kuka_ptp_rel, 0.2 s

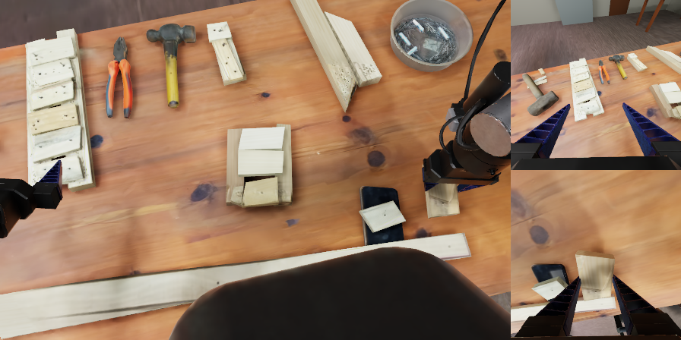R joints -19 -68 21 -98 -68 83 -54, 291 -403 47, 0 1 -100, -27 -96 -1, 58. L joints -4 29 22 -127 48 73 101, 446 301 213, 79 -25 -55, -29 -96 2, 103. Camera 129 5 873, 32 -8 -94, -23 -97 0

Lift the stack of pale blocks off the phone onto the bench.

R: PTP_REL {A1 -0.22, A2 1.56, A3 1.21, A4 2.08, A5 1.49, A6 -1.41, A7 -0.82}
R: GRIP(17.3)
